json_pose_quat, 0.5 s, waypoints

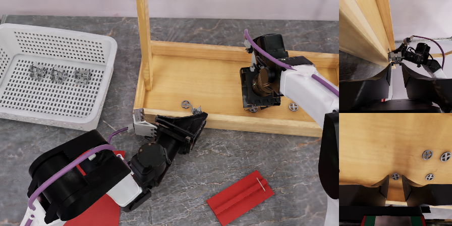R 449 -213 23, 39 4 -92, 11 -99 1, 39. L 371 -63 74, 90 -44 -4, 2 -3 100, 31. Camera -23 -3 841, 47 2 -88, 3 -100 0
{"right": {"position": [0.449, -0.213, 0.023], "rotation": [0.007, -0.978, -0.053, -0.201], "gripper": 0.039}, "left": {"position": [0.371, -0.063, 0.074], "rotation": [0.586, 0.615, 0.373, 0.372], "gripper": 0.031}}

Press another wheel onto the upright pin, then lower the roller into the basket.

{"right": {"position": [0.451, -0.212, 0.021], "rotation": [0.008, -0.977, -0.052, -0.205], "gripper": 0.040}, "left": {"rotation": [0.587, 0.614, 0.373, 0.372], "gripper": 0.000}}
